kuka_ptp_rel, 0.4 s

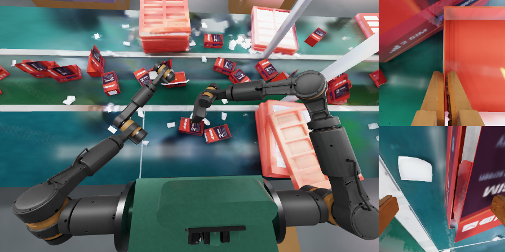R joints 16 103 131 72 135 -37 -20, 418 -23 80, -5 23 -97, -98 19 9, 72. L joints -144 -111 125 -48 1 81 -47, 691 162 41, 38 1 -92, 12 -99 4, 2. Camera 108 45 857, 30 -5 -95, -2 -100 5

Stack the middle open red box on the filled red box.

R: PTP_REL {A1 -0.25, A2 -0.43, A3 0.59, A4 -1.01, A5 -0.15, A6 -1.11, A7 -0.68}
L: PTP_REL {A1 0.26, A2 -0.30, A3 0.09, A4 -2.05, A5 0.35, A6 2.20, A7 -0.31}
L: GRIP(0.0)
